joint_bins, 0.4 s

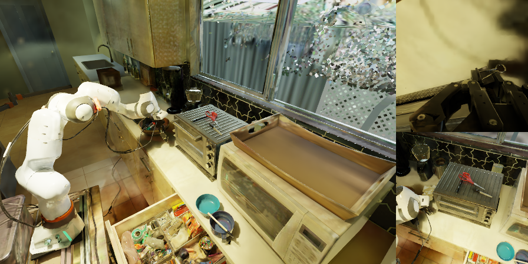R joints 34 23 -6 -100 -19 130 56, 625 288 80, 23 -18 -96, 29 95 -11, 26. Camera 301 -810 822, 40 76 -52, 89 -46 0

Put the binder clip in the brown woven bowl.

130 131 133 137 129 126 108 0
